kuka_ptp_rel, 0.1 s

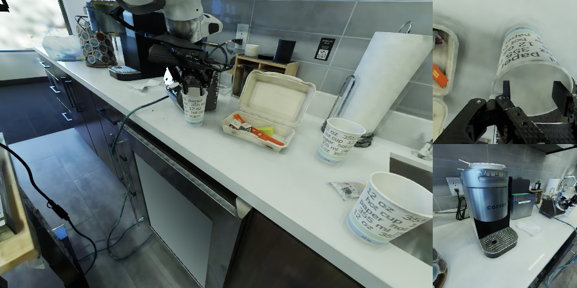R joints -31 13 3 -117 26 139 -76, 586 -258 115, 32 18 -93, -47 88 0, 53. Camera 206 -686 302, 64 53 -56, 68 -73 9

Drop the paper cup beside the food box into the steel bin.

GRIP(53.1)
